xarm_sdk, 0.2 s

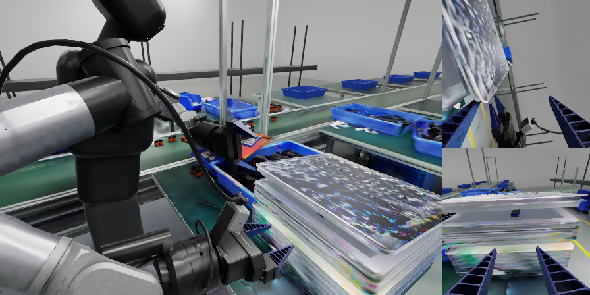R 204 -455 205, 100 -5 -6, -5 -100 -1, 62. L 290 -277 298, 21 -98 3, -16 -1 99, 103. Camera -85 -690 556, 50 77 -40, 84 -54 0
right.set_servo_cartesian([204.0, -454.6, 205.1, -174.1, -86.3, -8.5])
right.set_gripper_position(509)
left.set_servo_cartesian([289.8, -276.9, 297.6, 88.5, -9.1, 12.6])
left.set_gripper_position(850)

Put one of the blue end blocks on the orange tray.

right.set_servo_cartesian([225.0, -449.8, 209.8, -177.8, -84.8, -7.8])
right.set_gripper_position(381)
left.set_servo_cartesian([289.0, -276.7, 298.3, 88.4, -9.1, 12.5])
